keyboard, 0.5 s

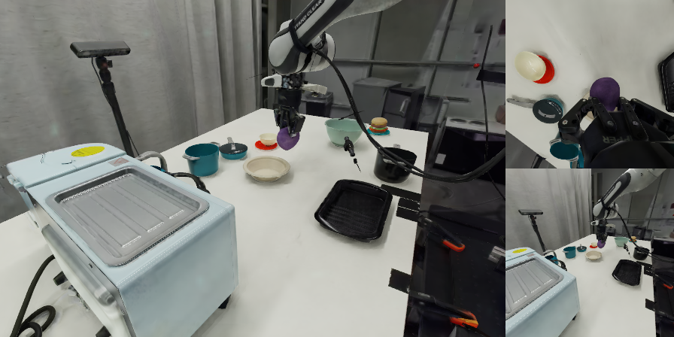R 112 316 817, 0 100 -2, 50 -1 -86, 37. Camera 427, -1 47 89, 100 2 0

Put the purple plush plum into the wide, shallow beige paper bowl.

> a40 f8 s32 x36
